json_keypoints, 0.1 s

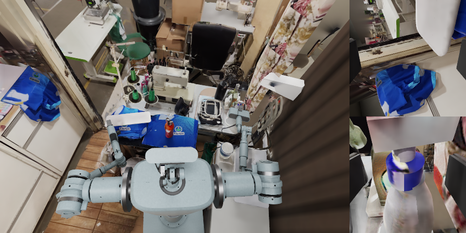R 722 -576 103, 89 -30 -35, -32 -95 0, 74. L 510 433 195, 85 38 -35, -39 1 -92, 88. Camera -148 6 1431, 51 -3 -86, -4 -100 1
{"right": {"points": [615.2, -539.9, 144.3, 737.0, -531.7, 103.0, 706.8, -620.4, 102.8]}, "left": {"points": [407.7, 387.2, 237.5, 489.5, 433.6, 145.6, 530.9, 432.7, 244.8]}}

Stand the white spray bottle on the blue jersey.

{"right": {"points": [617.3, -540.6, 143.1, 738.7, -533.7, 102.0, 709.1, -620.2, 101.7]}, "left": {"points": [409.5, 387.4, 239.6, 491.2, 433.6, 147.4, 532.6, 433.1, 246.8]}}
